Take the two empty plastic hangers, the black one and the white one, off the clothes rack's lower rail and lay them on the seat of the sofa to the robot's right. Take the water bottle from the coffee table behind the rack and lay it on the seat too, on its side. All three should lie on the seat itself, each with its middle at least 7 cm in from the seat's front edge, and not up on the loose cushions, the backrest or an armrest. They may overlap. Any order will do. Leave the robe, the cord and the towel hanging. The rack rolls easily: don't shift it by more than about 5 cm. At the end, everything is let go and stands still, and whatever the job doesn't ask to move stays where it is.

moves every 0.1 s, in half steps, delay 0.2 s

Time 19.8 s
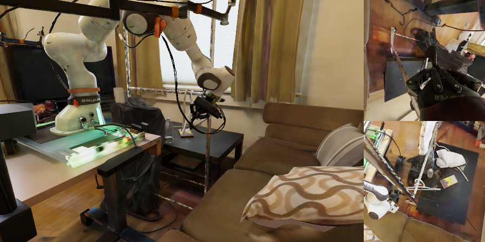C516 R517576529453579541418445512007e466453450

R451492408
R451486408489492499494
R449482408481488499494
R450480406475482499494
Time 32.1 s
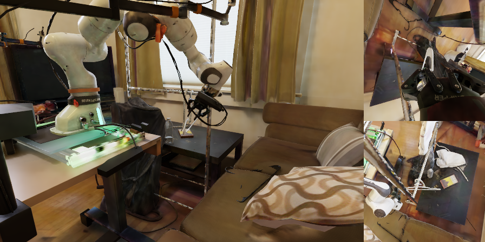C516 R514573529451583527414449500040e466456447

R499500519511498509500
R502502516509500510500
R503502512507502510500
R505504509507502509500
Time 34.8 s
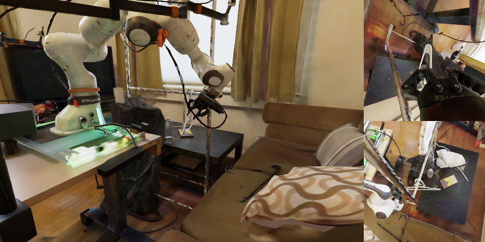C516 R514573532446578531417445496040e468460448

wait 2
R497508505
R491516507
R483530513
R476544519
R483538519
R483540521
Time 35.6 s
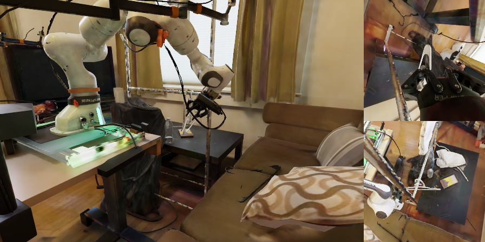C516 R512574532446578531417444495040e468460448

R488538522
R488540522
R490538522
R493534521
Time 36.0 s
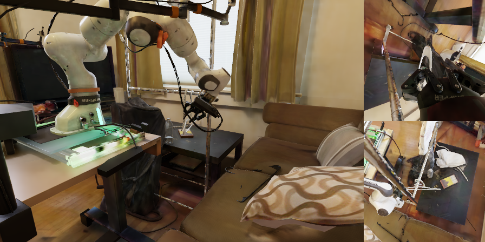C516 R509578534445578530417444495040e468460448

R497530519
R497530518501500498500
R497530518
R497532519
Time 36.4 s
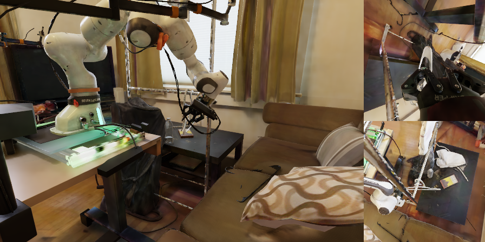C516 R506581535445578530417444495040e468461449

R497530519
R501526516
R502522516
R506518513
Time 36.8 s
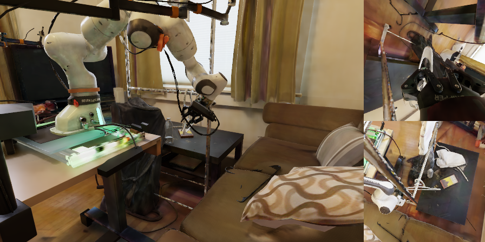C516 R505583536445578530418444495040e469462449

R506516513
R506516513
R506516513
R504514513
R503510512
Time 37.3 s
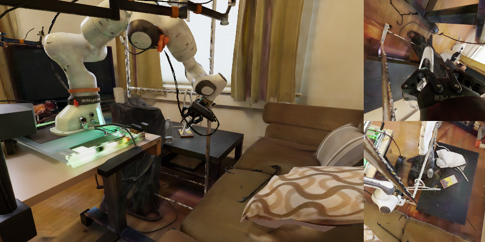C516 R505584536445578530417444495040e469463449

R503502510
R506498507
R507494502
R506496498
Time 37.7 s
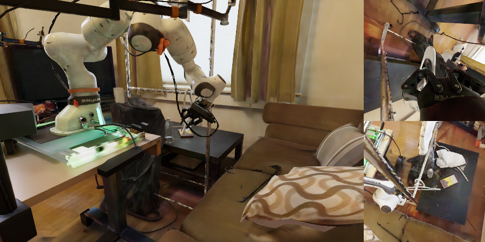C516 R505587537446579530417445494040e469465449

R501496498
R499498496
R497498497
R497498497
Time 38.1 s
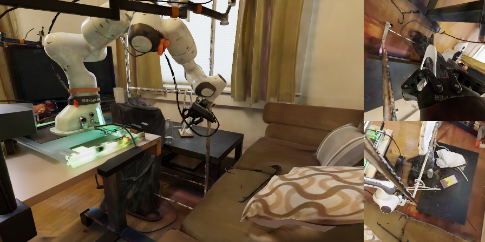C516 R506586538447579531416445495040e470465449

R497498497
R497498497
R497498497
hold
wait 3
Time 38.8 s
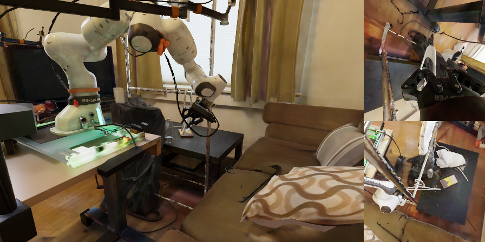C516 R505586537446579531417445495040e470465449

R498500501500500500460
R500500500500500500460
R500500500500500500463
R500500500500500500472
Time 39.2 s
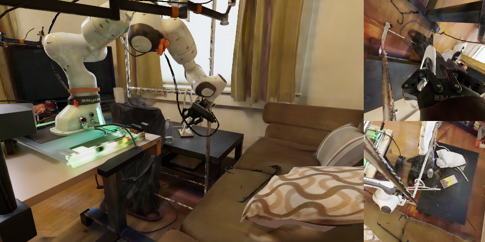C516 R505586537446578531417445495037e469465449

R500500500500500500482
R500500500500500500491
R500500500500500500494
R500500500500500500494
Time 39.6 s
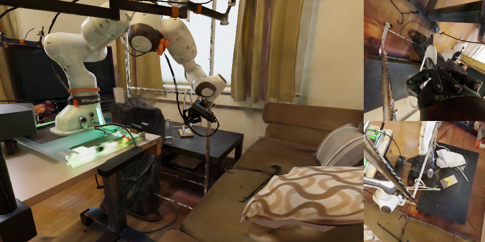C516 R505586537446578531417445495007e469465449

R500500500500500500494
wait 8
R500488500
R500474500
R500454500
R499438498
R496436495
R493438491
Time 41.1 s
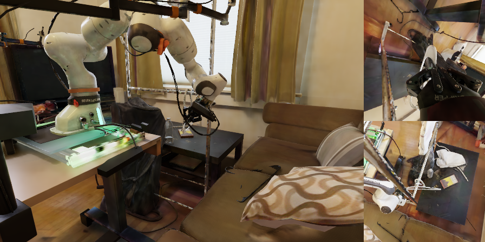C516 R506583538446578531417445494007e469464448

R489456491
R487472491
R486484494
R486488496
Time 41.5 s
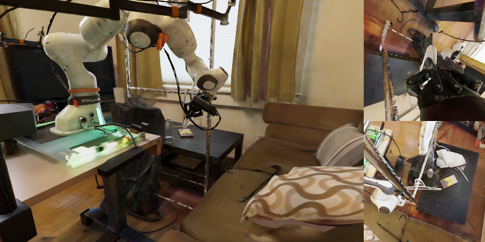C516 R507576538446578531417445494007e468461447

R490492494
R496494493
R500498494
R503500497
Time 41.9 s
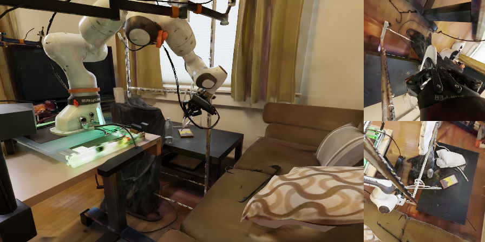C516 R505575538446578531417444495007e467459447

R504504499
R503504503
R503506503
R504504505
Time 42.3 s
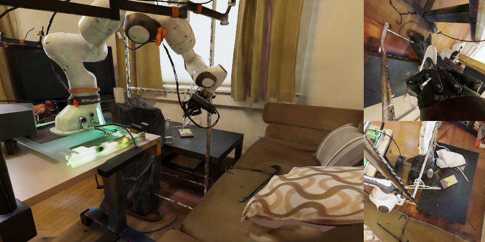C516 R505574537446578530417444495007e467457447

R504504505
R504502505
R502502506
R501502504
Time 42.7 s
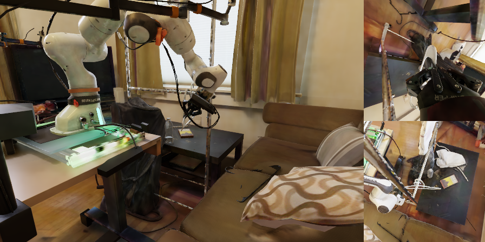C516 R505574537446578530417445496007e467458447

R501502504
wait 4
R495500476
R488498451
R481496424
R474490401
R471488396498498501494
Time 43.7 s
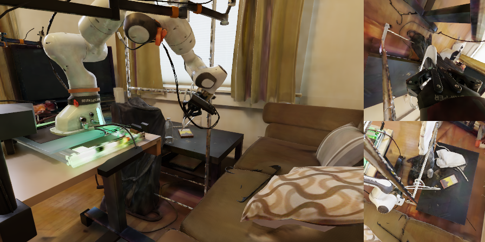C516 R505575535446578531417444496007e466457446

R471486392490498501494
R473484391480498502494
R475484391474496503494
R479484412476494503494
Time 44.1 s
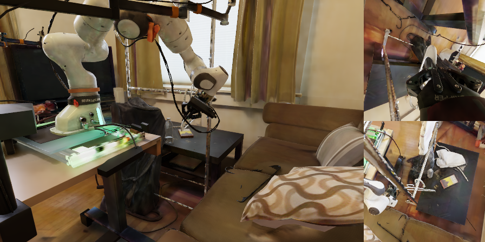C516 R503575522446578532417444498007e462454439

R483484409472494504494
R483484403468496505494
R483486390464498506494
R486488408470498504494
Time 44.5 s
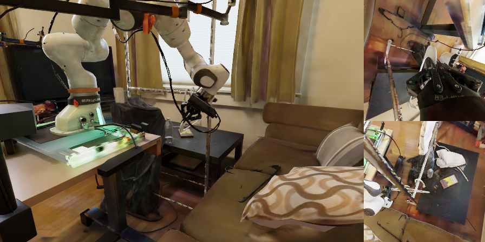C516 R502574510445579525418442503007e459449438

R490490405468500503494
R493490400464500504494
R492490390459500503494
R494490412468498503494
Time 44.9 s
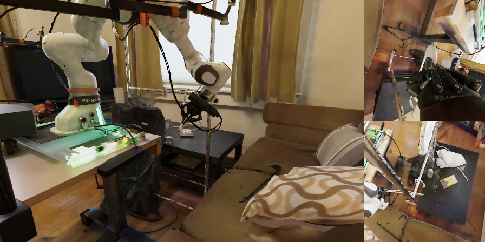C516 R502573498443581516420442512007e457445439

R505492413464496498494
R516496408459494495494
R517498414459494493494
R531502418455492488494
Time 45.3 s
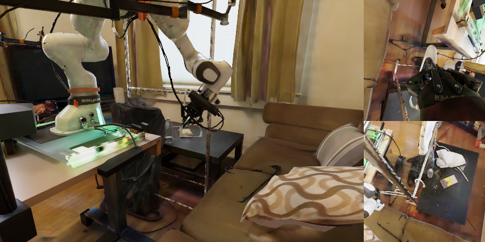C516 R502573487443582507420443519007e456442440

R543506425453490480494
R559516436451488472494
R570522447453486466494
R577534457458488460494
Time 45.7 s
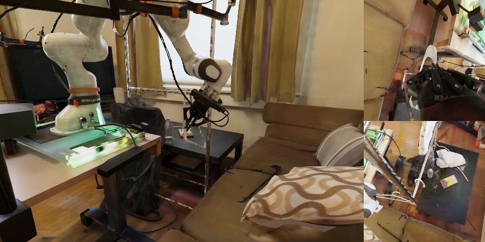C516 R507575474450586487415455528007e457440445

R581542463461490457494
R558534471472494468494
R557540475479498469494
R562550478482500466494
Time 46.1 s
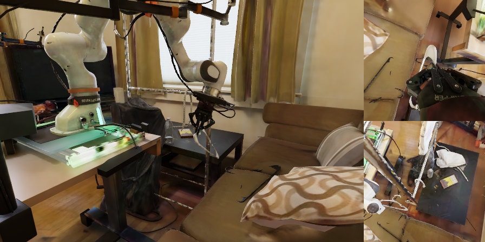C516 R517579470466589469408475529007e459439452

R559552481482502468494
R561566487486504466494
R565576494490506465494
R566580498492506465494
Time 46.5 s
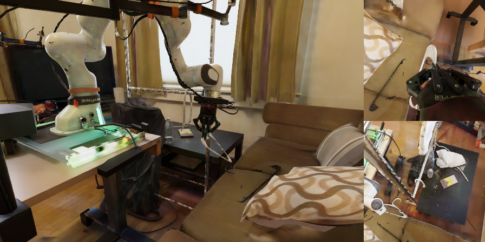C516 R526583466481590460405493530007e461440455

R566586500496508464494
R568592504498510463494
R564590505500510465494
R566592506500510465494
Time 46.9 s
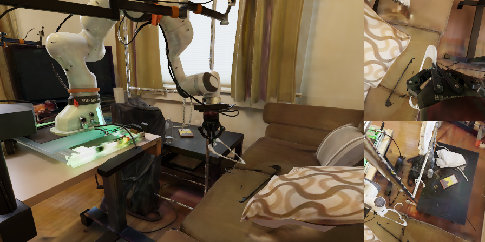C516 R536592465498590456406513532007e465446458

R566596506502512462494
R564592507502512464494
R565596509504512462494
R567598508504510462494
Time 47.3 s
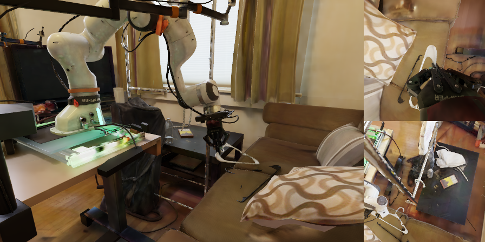C516 R546602466512589456412530537007e469455460

R565596509504510463494
R561604503500510463494
R558610500497508461494
R548602499495506466494
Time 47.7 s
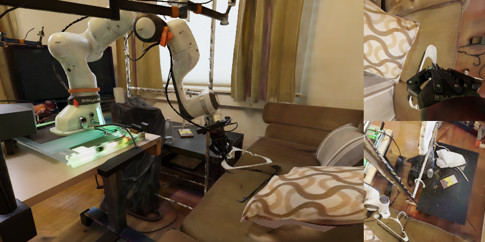C516 R554611466524587456419543541007e473463463

R534608495491506467494
R526604489487504468494
R519588486487504475494
R512582484485504477494
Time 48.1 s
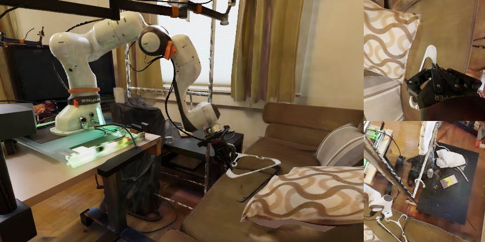C516 R561623466538579452430558541007e475477469

R510572483486502479494
R507564481486502481494
R503560482487502483494
R500552485490502486494
